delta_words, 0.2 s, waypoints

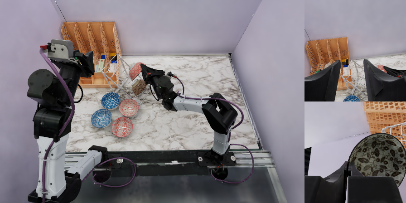R -46 664 591, -36 -8 93, -30 95 -3, 4. L -228 403 421, 13 -18 97, 99 2 -13, 44. Camera 941, 0 87 50, 100 0 0

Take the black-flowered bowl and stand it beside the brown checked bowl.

R left 9 down 62 away 4 tipaway 2 ccw 1 tipleft 4 close 4 L right 0 tipleft 1 close 1
